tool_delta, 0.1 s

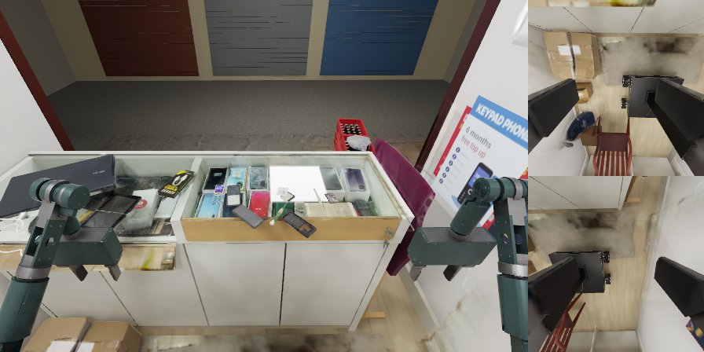R 430 596 363, 2 100 -2, 100 -2 -1, 80. L -431 599 368, -2 100 -2, 100 2 1, 80. Base. Camera 635, 0 60 80, 100 0 0

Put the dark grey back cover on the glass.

R500500486500500500500 L500500486500500500500
